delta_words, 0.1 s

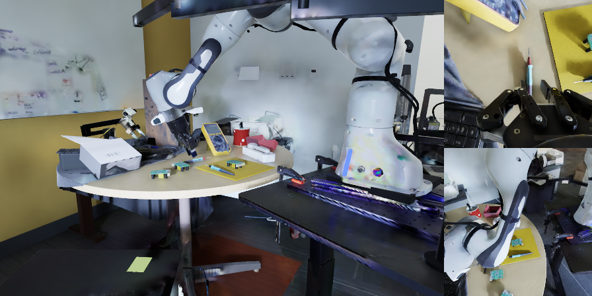R -127 264 1119, 35 91 23, 54 1 -84, 36. Camera 304, 0 21 98, 100 1 0

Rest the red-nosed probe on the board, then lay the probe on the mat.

R left 3 away 1 tipnear 1 tipleft 1 close 1
